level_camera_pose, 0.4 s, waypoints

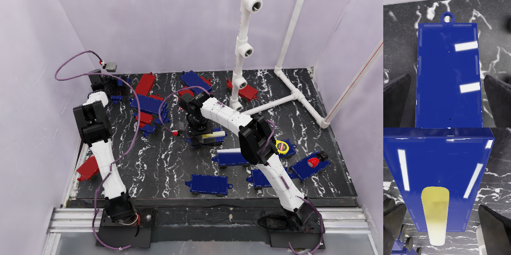R 32 896 523, -1 100 2, -15 -2 99, 91. L -422 896 825, 13 49 86, 99 0 -15, 92. Camera 939, -4 84 53, 100 5 0
R508724381499600502485498599091 L395724456513549586599500485092

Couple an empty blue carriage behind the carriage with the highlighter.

R508726381500600501486499599092 L395725456514549586599500485092
